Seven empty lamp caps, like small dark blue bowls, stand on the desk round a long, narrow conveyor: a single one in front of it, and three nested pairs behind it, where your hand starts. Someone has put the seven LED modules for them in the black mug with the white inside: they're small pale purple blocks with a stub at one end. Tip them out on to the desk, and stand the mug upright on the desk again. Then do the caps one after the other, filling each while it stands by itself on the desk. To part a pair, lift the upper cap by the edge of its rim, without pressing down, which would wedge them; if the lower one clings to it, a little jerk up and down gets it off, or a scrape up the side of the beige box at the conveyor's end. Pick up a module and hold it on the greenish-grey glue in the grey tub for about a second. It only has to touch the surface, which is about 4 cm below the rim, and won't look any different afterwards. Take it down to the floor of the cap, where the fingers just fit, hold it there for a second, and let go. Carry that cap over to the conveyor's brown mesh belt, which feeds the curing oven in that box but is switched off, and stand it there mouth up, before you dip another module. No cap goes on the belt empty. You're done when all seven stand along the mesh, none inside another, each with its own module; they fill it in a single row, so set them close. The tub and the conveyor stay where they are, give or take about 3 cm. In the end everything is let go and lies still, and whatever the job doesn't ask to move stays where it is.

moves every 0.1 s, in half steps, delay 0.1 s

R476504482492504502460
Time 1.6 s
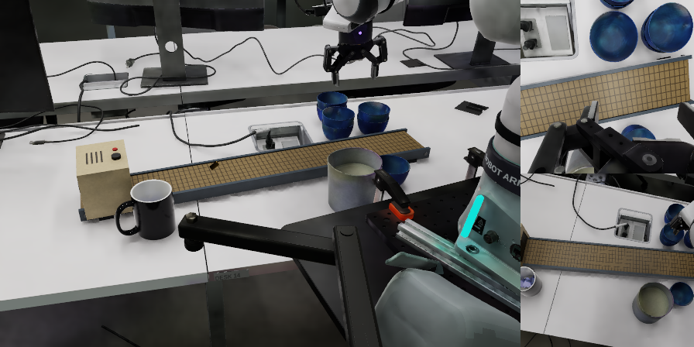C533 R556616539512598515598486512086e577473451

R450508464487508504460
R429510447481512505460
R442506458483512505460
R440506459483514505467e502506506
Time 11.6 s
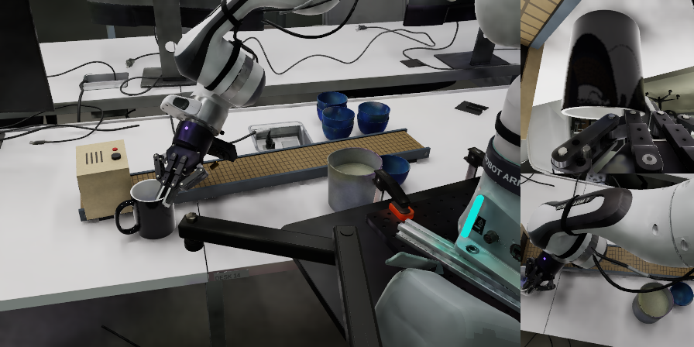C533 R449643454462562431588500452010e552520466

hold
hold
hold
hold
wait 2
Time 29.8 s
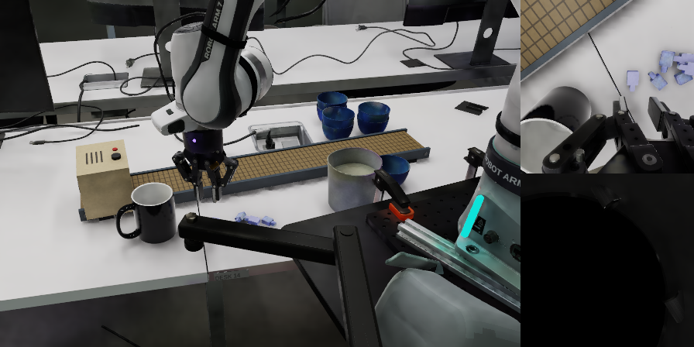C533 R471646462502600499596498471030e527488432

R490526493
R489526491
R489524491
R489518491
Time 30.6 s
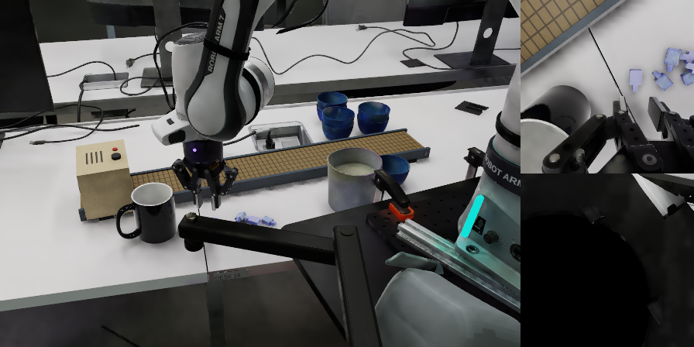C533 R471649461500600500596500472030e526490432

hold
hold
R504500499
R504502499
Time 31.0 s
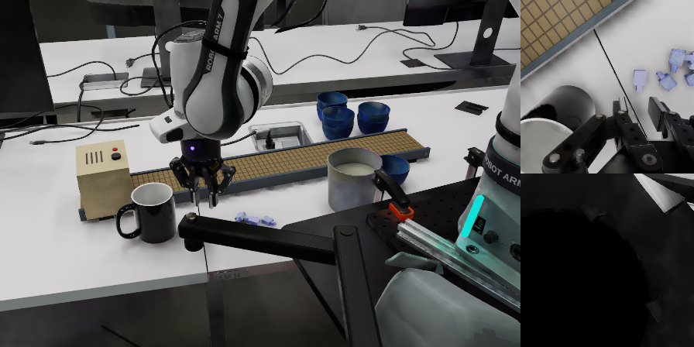C533 R470649462500600500596500472030e526490432

R504500499
hold
hold
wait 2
R510518506500500500494
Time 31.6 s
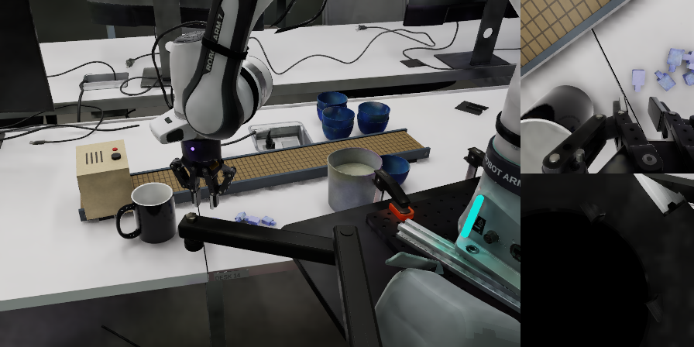C533 R470649462500600500596500472030e526491432

R515534510500500500494
R518546512
R513550511
R503546512
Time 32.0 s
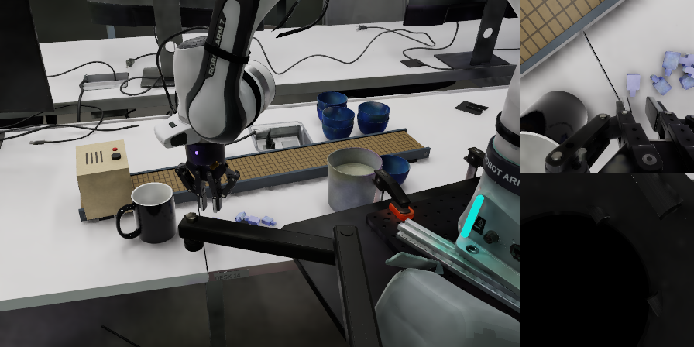C533 R472652462502600499596498471023e526492433

R496538509504496505500
R494532508504496505500
R494526508504496505500
R494524510503496503500
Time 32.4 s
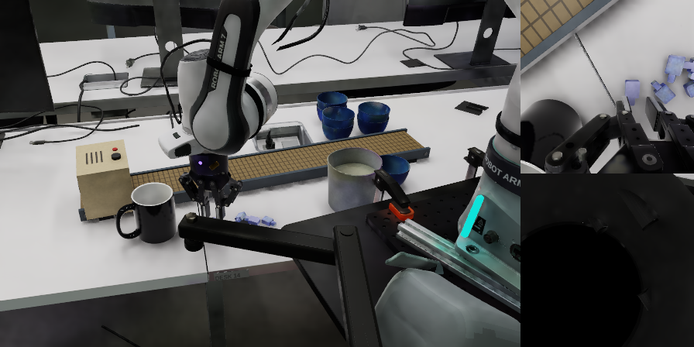C533 R473658462502600499596498471023e524497435

R494524510503496503500
R494524510503496503500
R496518509503496503500
R496512509504496505500
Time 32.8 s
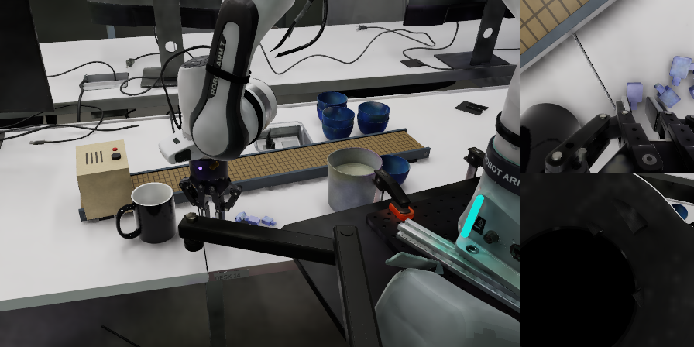C533 R473661462502600498596498471023e523499436

R496508509504496505500
R496504509504496505500
R496502509503496503500
R496502509503496503500
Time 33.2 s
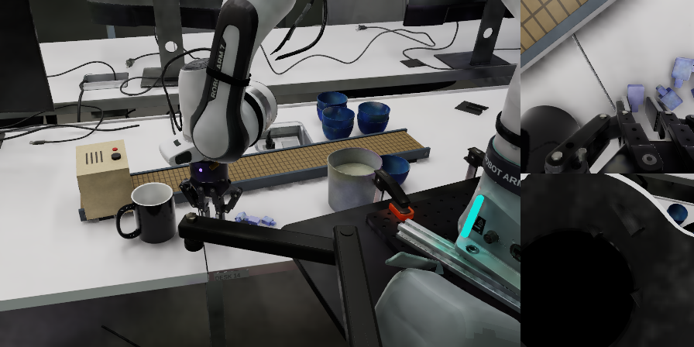C533 R473662462502600498595498470023e523500436

R498504507503496503500
R502504506
R503502503
hold
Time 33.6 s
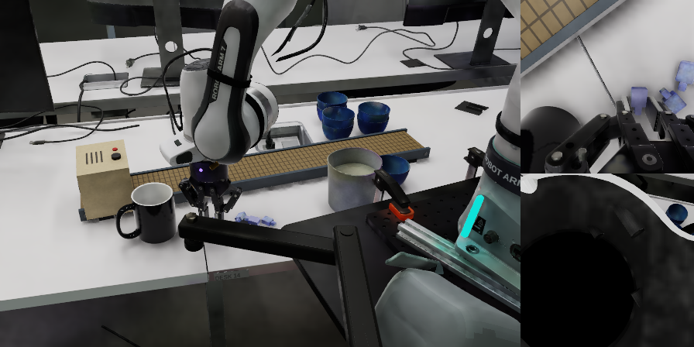C533 R472662463500600499596500472023e523501436

hold
hold
hold
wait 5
R501498498500500500476
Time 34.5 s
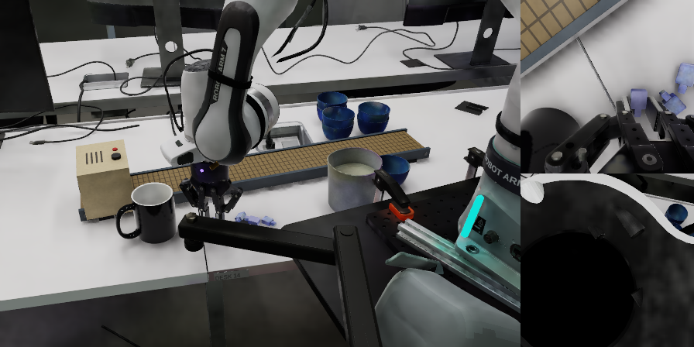C533 R473662464500600500596500472023e523501436

R501498498500500500476
R501498498500500500479
R502498499500500500484
R502498499500500500484
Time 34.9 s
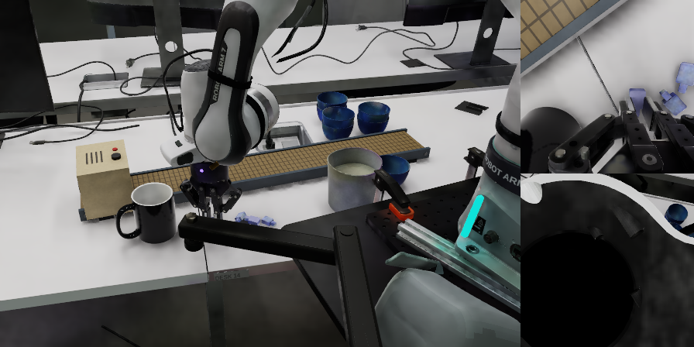C533 R473662463500600500596500472016e523501436

R502498499500500500484
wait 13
R502476499
R502450501499502498490
R521434507499506498490
R543426511499512498490
R580420517499520496490
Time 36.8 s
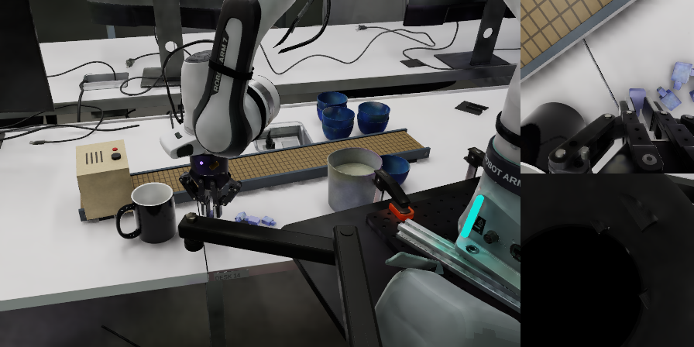C533 R473657464499600501596501472016e525496435

R607418524497526497490
R613424524496528499490
R608432523496526501490
R597438520498524501490
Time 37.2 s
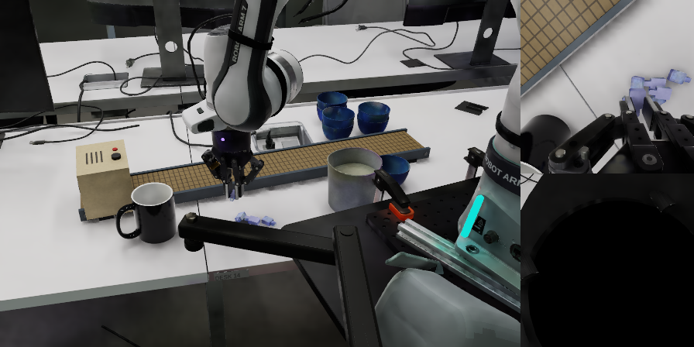C533 R484648468501600501593500464016e531487435

R590446516498522501490
R583450516499522502490
R582452518499522502490
R586454524499520502490
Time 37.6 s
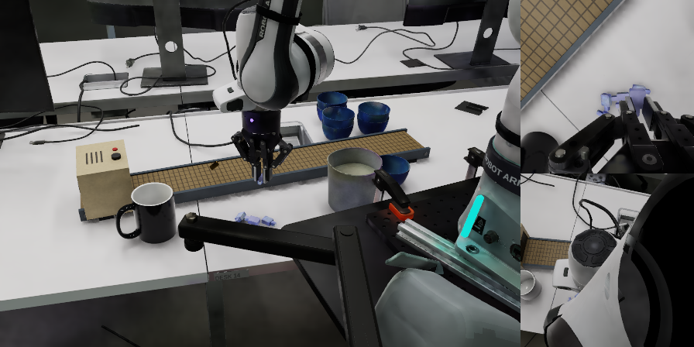C533 R500639472501600501588499453016e540477436

R586456525499520502490
R587458527499520502490
R587460527499520502490
R587464529499518504490
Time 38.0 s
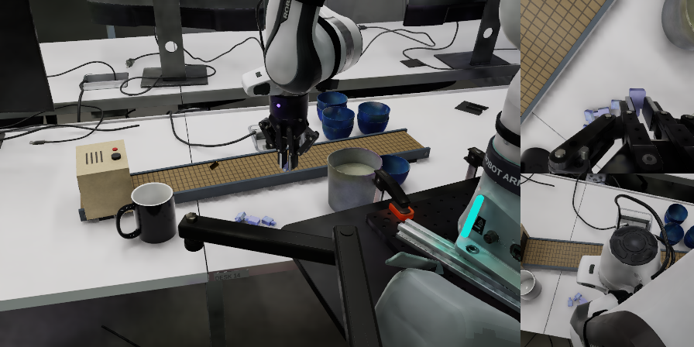C533 R514634476502600500583499445016e548471437

R587466529501518504490
R587472529501518504490
R587476529501518502490
R583480528501518502490
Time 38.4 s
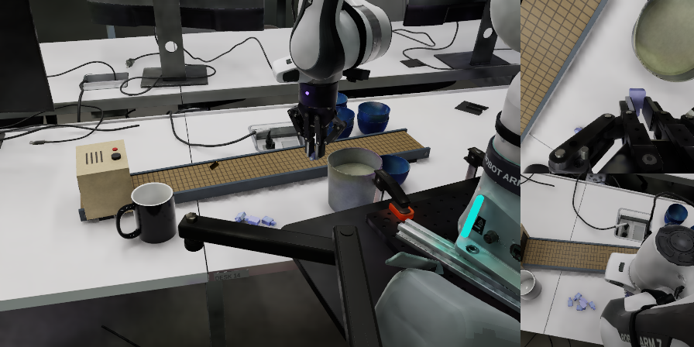C533 R528630480501600500578499437016e556467438

R582492533501518502490
R583500535501518504490
R573514531501516504490
R564526530501514504490
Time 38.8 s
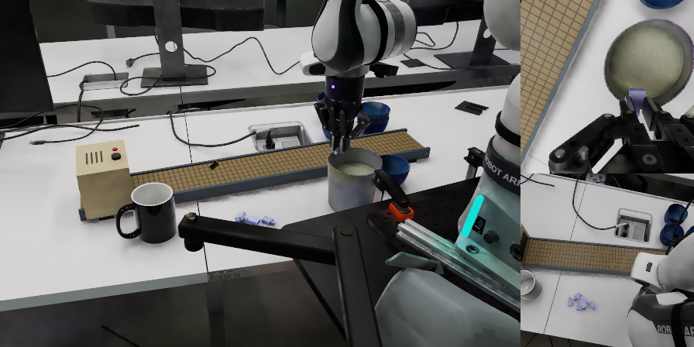C533 R541629484501600500572499430016e563466439

R544542523501514502490
R528558519499512502490
R513552515499510502490
R503556518499506502490
